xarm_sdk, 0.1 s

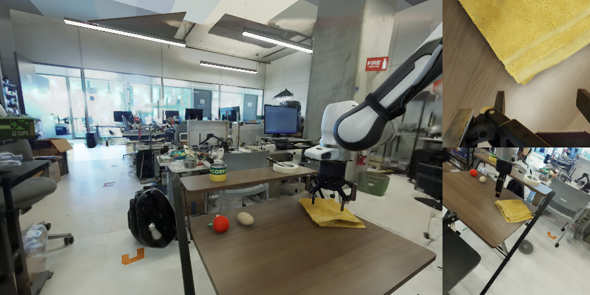R 642 -53 80, 1 -2 -100, -83 -56 0, 81. Camera 266 513 372, 90 -39 -17, -39 -92 3
arm.set_servo_cartesian([641.9, -52.9, 79.9, 179.8, -1.1, -56.0])
arm.set_gripper_position(769)

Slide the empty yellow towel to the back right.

arm.set_servo_cartesian([588.1, -52.4, 149.0, 179.6, 0.2, -56.1])
arm.set_gripper_position(766)
